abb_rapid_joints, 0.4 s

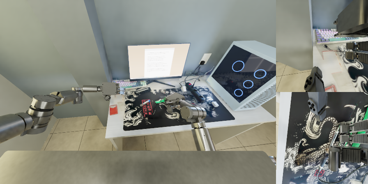R joints -90 119 -101 104 -14 -47 145, 501 -282 28, -25 -13 -96, -95 21 22, 58, tips -60 -58 142, -74 -124 140, -51 -144 139, -6 -90 64. L joints -139 -87 -157 2 -21 -75 -12, 613 196 75, 38 22 -90, 57 -82 4, 94, tips -60 62 142, -80 167 130, -58 193 128, -11 105 32. Torso joints 28. Base. Camera 57 -1 686, 69 -1 -72, 0 -100 1
T_ROB_R: MoveAbsJ [-90.2,119.0,-101.3,103.7,-13.8,-46.9,145.4], vmax, fine, tool0;
T_ROB_R: g_MoveTo 58.3;
T_ROB_R: Set_thumb [-60.3,-57.9,142.3];
T_ROB_R: Set_index [-73.5,-123.6,140.3];
T_ROB_R: Set_middle [-50.6,-143.8,139.2];
T_ROB_R: Set_ring [-5.6,-90.0,64.0];
T_ROB_L: MoveAbsJ [-138.9,-86.8,-157.4,2.3,-21.0,-74.7,-11.9], vmax, fine, tool0;
T_ROB_L: g_MoveTo 93.8;
T_ROB_L: Set_thumb [-60.3,62.4,141.7];
T_ROB_L: Set_index [-79.8,166.7,130.3];
T_ROB_L: Set_middle [-58.2,193.0,128.3];
T_ROB_L: Set_ring [-10.9,104.6,32.5];
Set_torso [27.9];
Set_base [0.0,0.0,0.0];

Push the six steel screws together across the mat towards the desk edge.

T_ROB_R: MoveAbsJ [-90.5,117.2,-102.4,104.2,-10.9,-47.6,144.0], vmax, fine, tool0;
T_ROB_R: g_MoveTo 61.1;
T_ROB_R: Set_thumb [-60.1,-57.9,142.2];
T_ROB_R: Set_index [-73.6,-123.6,140.3];
T_ROB_R: Set_middle [-50.3,-143.3,138.9];
T_ROB_R: Set_ring [-5.6,-89.9,63.8];
T_ROB_L: g_MoveTo 95.5;
T_ROB_L: Set_thumb [-60.2,63.2,141.3];
T_ROB_L: Set_middle [-58.0,192.8,128.4];
T_ROB_L: Set_ring [-11.0,104.6,32.3];
